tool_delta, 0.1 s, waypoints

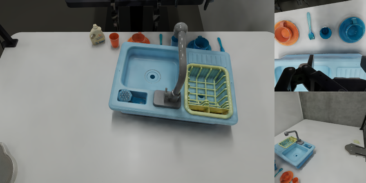R 169 378 498, 0 100 1, 99 0 -16, 88. Camera 590, 0 89 46, 100 0 0

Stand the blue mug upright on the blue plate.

done
